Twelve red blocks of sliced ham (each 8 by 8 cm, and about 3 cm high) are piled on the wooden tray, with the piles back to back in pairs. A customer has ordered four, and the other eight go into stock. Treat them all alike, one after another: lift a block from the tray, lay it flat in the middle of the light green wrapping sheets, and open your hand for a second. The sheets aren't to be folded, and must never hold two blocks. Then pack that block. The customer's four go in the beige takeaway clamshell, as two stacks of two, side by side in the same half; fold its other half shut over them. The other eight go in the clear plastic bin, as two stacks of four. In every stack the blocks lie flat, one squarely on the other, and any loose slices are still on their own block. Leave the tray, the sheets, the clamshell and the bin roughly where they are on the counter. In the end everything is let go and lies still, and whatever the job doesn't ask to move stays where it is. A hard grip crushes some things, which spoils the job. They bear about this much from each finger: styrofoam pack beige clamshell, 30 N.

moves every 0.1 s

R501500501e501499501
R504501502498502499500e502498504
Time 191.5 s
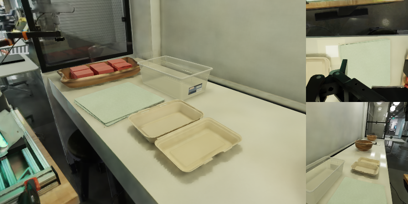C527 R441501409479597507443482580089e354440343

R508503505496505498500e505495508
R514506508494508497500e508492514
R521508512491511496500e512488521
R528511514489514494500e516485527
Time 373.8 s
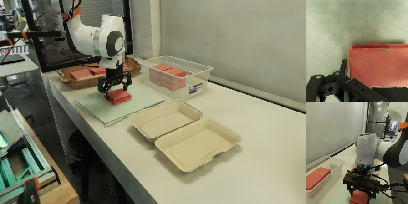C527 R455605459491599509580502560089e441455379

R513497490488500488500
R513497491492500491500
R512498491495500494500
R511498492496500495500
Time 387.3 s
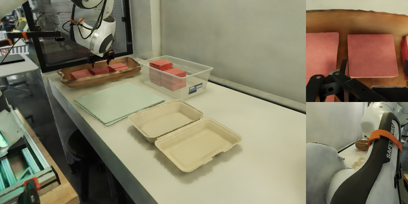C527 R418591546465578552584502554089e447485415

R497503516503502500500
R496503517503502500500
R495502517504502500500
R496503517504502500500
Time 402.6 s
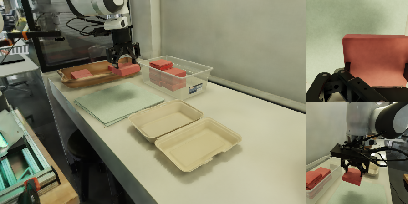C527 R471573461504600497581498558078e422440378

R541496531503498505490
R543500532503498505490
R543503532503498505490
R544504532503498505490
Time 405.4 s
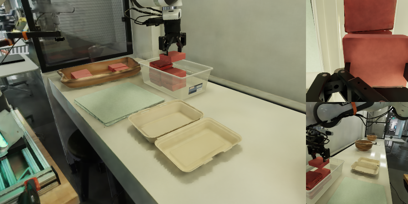C527 R522571491501600499581499558078e452476398

R504507498500498502490
R503505499
R502503500
hold
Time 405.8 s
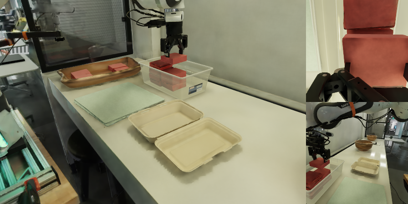C527 R524573490500600499580500559078e452478398

R499498501
R498497501
R498498501
R498498500
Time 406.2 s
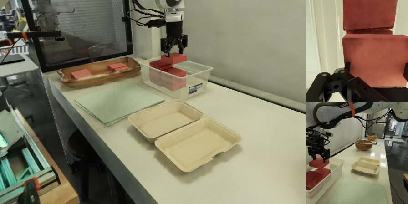C527 R524573491500600500580500560078e452478398

R499499499
R499499499
R499499499
R499499499
R499499499
R500508498
R501515498
R501517498
R502521498
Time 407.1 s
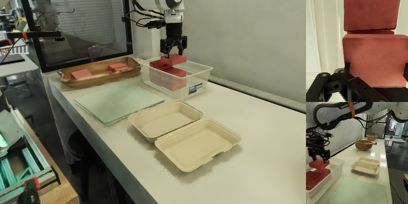C527 R523575491499600499580501560078e453479398

R502521499
R503519500
R503518501
R504515503
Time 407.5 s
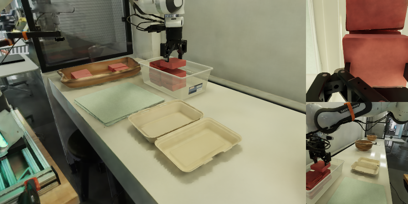C527 R523579490498600498580503560078e454480398

R503515503502501498490
R503515503502501498490
R502514502502501498490
R502512502502501498490
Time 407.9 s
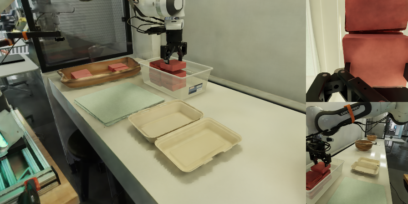C527 R523581489498600498580503560078e454482398

R502510502502501498490
R502508502
R502507502
R501506501
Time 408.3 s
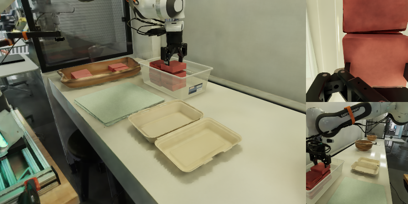C527 R523582490499600499580501560078e454482398

R500504501
hold
hold
hold
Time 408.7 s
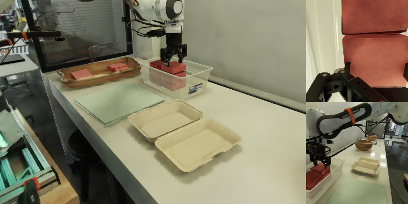C527 R523584490500600500580500559078e454482398

R500498499
R500498499
R500498499
R500498499
R500498499
R500498499
R500498499
R500498499500500500514
R500498499500500500510
R500498499500500500510
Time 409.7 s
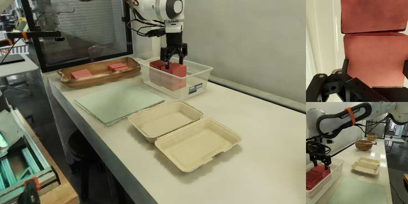C527 R524583490500600500581500559086e454482398

R499499499500500500505
R498502499
R497504499
R496493499
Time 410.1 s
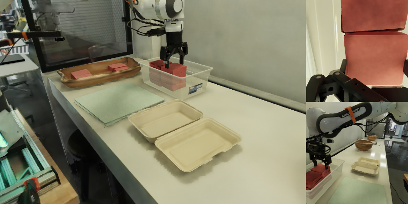C527 R524582490500600500580500559088e454481398

R496482498
R497467500
R497456500
R489452501501500503500
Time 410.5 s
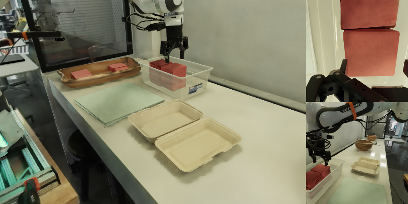C527 R524574491502600501580498560088e453477397

R480452502502501505500
R467464504503501506500
R458475504504501507500
R451490505505501507500
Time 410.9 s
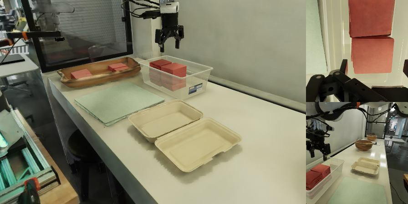C527 R519564493500600504581498559088e450471394

R448500506507502507500
R449506507508502507500
R449508507509502507500
R450508508509502507500
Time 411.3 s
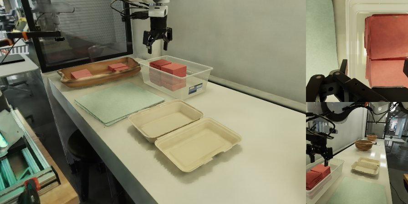C527 R502566496493599511581500558088e449466389

R450507510510503507500
R452505510510503507500
R452504511510503507500
R453503511510503506500
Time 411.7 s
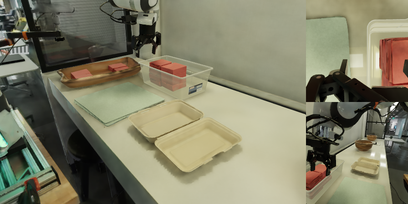C527 R487570498487597519582500557088e448464384

R454503512509503506500
R454503513509503506500
R455502514510503506500
R457501514510503506500
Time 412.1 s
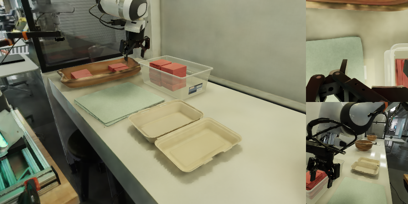C527 R473574501482594527583500556088e448463381

R457501514510503506500
R457501515509503506500
R458501516509503506500
R458501518508503505500
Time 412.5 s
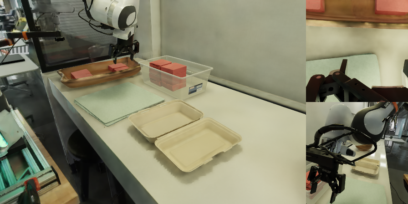C527 R458577503477591534584501555088e448463380

R458501519507503504500
R459501520506503503500
R459501521505502502500
R460502522504502500500
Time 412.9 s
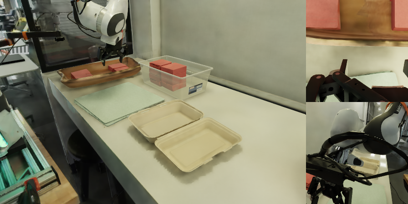C527 R445579505474589538584502554088e448463381

R462504521502502499500
R464505521501502498500
R464505521501501497500
R466505521501501496500
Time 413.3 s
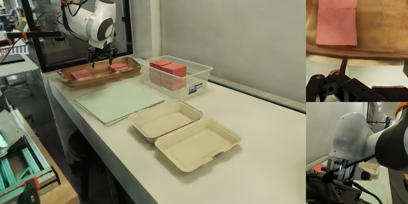C527 R429583509472588539585504553088e445462389

R465505521502501496500
R465505521502501496500
R465505521502501497500
R466507521501501497500
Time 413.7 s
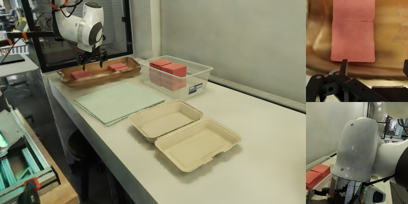C527 R415586512472588539585503553088e441460398

R469508521501501497500
R474508520502501497500
R479507519502501497500e475495532
R488503517502501497500e479495524
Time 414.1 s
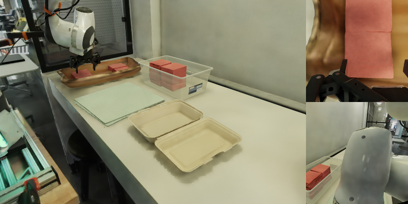C527 R406590514473588538585503553088e436460406

R493503515502501497500
R496503515502500497500
R496504514
R496504514
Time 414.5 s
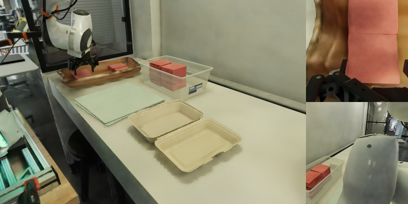C527 R404593514474589539585501553088e433460410

R495504514
R496504515
R497505515
R498506515
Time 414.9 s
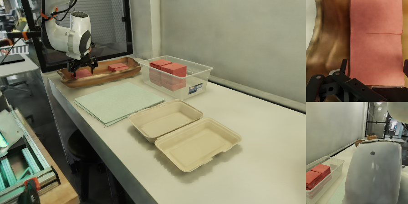C527 R403595514475589539585501553088e432460412

R499504515
R499502516
R498501516e494503511
R498500517e494503511
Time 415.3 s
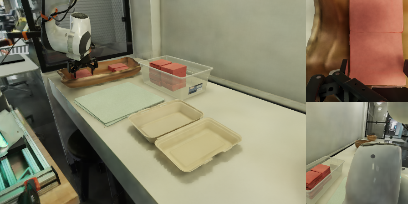C527 R403596514475589539585501552088e431460413

R498500516
R498499515
R500499513
R501500510
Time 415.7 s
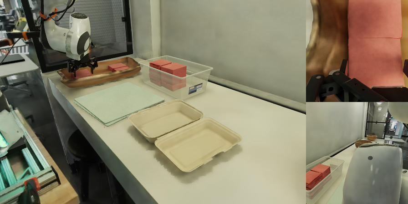C527 R402595517476589540585500552088e430460415

R501501507
R501502503
R500502501
R499502500
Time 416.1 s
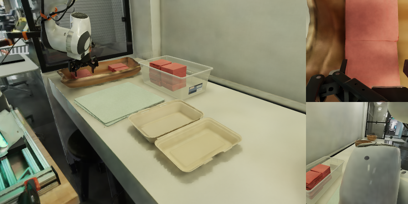C527 R403595518476588540585499553088e429461416

R499502500
hold
hold
hold
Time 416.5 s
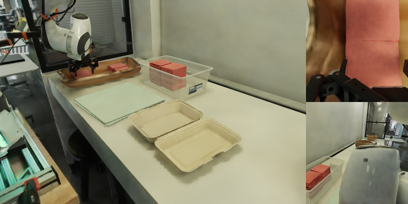C527 R402596518476588540585500553088e430461416

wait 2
R501502499
R501506500
R501510500
R501512500
R500510501
R498510502
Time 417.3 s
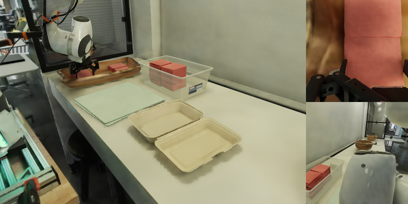C527 R403599518475588540585500552088e431463417

R498509502
R498508502
R498508502
R498508501
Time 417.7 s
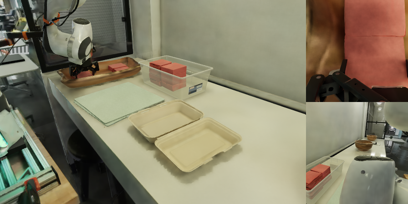C527 R402601518475588540585501552088e431465418

R498506501
R499504501
R499502502
hold
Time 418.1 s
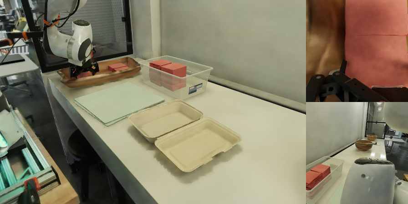C527 R402602518475588540585501552088e430465419

hold
hold
hold
hold
hold
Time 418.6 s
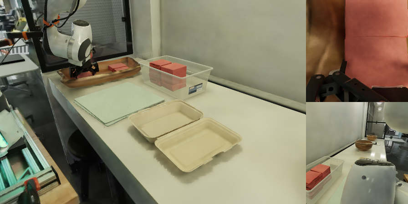C527 R402603518475588540585500553088e430465420

hold
hold
hold
R500499499500500500460
R500500499500500500460
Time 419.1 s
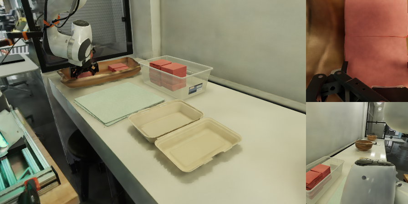C527 R402603518475588540585500553082e430465420

R500500499500501500460
R501500499500501500460
R501500499500501500460
R501500499500501500460
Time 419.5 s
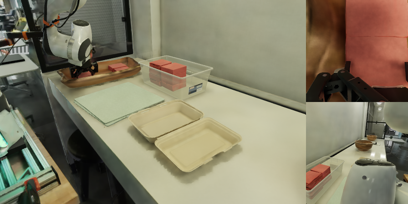C527 R402603518475588540585500553078e430465419

R501489499
R501478499
R501463499
R502450498499500500490
R506444489498498500490
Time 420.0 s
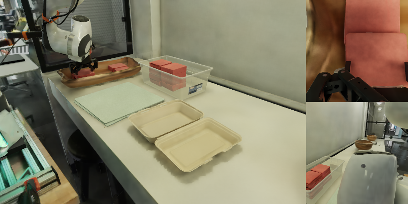C527 R402595521474587542585500553078e431463416

R510443481497496499490
R518452469497493499490
R524463460497489498490
R528479453498486498490
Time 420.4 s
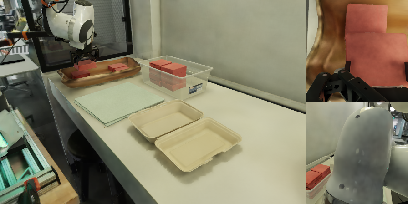C527 R407582516472587540582500558078e435457402

R530490451498484498490
R528497453499483499490
R525500456499483500490
R523501459500482502490
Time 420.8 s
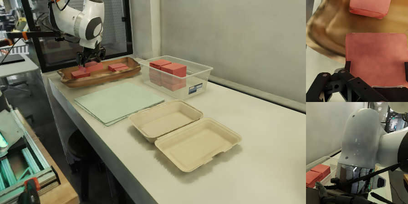C527 R418582503469589533572499569078e441457389

R523502461500482502490
R523501462501482503490
R524501463501482503490
R524499465502482502490
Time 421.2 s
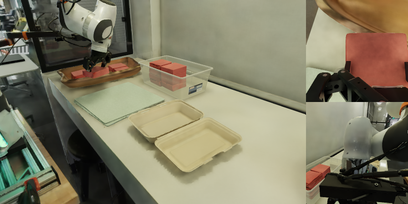C527 R427585491464589527561500580078e447461378

R525499466502482502490
R526498467502482502490
R527498467501482502490
R528497467501482502490
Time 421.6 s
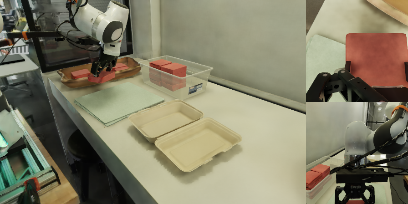C527 R435588481461589522549500587078e450464370

R528497467501482502490
R528497467502482503490
R528498466502482503490
R528500466502483503490
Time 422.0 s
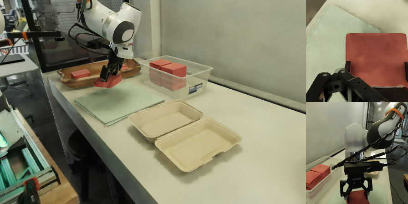C527 R446590470457589514533501595078e451467363

R528501466501483502490
R524507470501485502490
R520510475501488502490
R515511480501490502490
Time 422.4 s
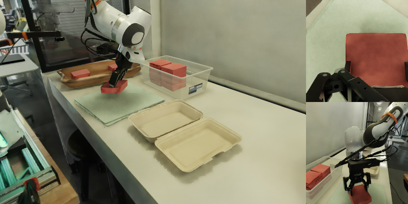C527 R454594461456589509521500598078e453471359

R508506487501493502490
R505505491501495502490
R503505494500495502490
R503505494500496502490
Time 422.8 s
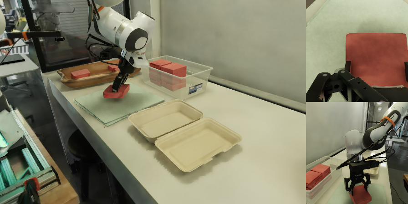C527 R456598458455589509519500598078e454473358

R502505495500496502490
R502504496500496502490
R501504497500496501490
R501504498500496501490
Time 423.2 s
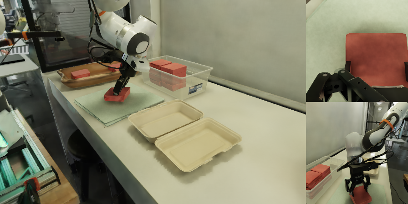C527 R456601457454589508518500598078e455475358

R501504499500497501490
R501502500500497501490
hold
R501496501
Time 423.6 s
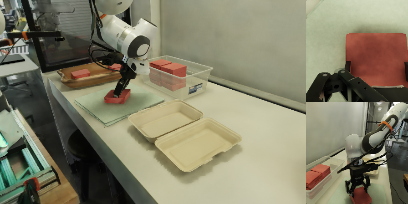C527 R456603457454588508517501599078e456477358

R501495501
R500495501
R500495501
R499495500
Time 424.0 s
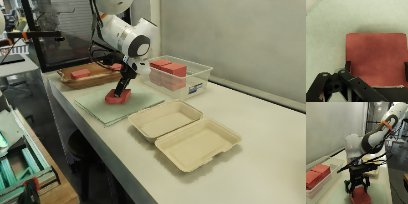C527 R457603457454589507516500599078e456477359

R498495499
R498496499
R498497500
R499497499
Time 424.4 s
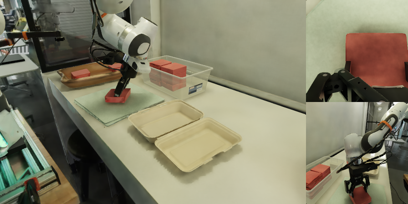C527 R457602457454589506514500599078e456477359

R499498499
R499498499
hold
hold
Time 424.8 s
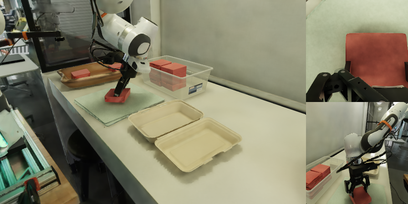C527 R457602457453588507515500599078e456477359

hold
hold
hold
hold
